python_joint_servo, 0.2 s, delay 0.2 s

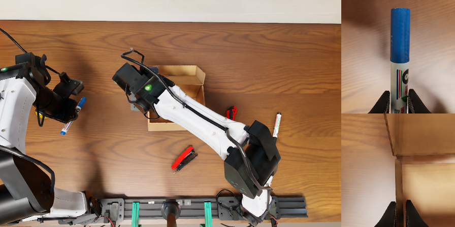R joints 48 118 99 -52 14 46, 346 74 118, 38 7 -92, 4 -100 -6, 7. L joints 16 97 75 -70 8 37, 287 315 120, 0 -13 -99, -36 -92 12, 15. Camera 64 27 788, 33 -4 -94, -2 -100 3
right.servo_j([0.845, 2.061, 1.725, -0.915, 0.239, 0.797])
right.gripper.move(0.007)
left.servo_j([0.278, 1.689, 1.303, -1.230, 0.141, 0.651])
left.gripper.move(0.015)

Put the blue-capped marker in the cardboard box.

right.servo_j([0.855, 2.110, 1.705, -0.887, 0.299, 0.809])
right.gripper.move(0.000)
left.servo_j([0.236, 1.669, 1.407, -1.302, 0.175, 0.700])
left.gripper.move(0.000)
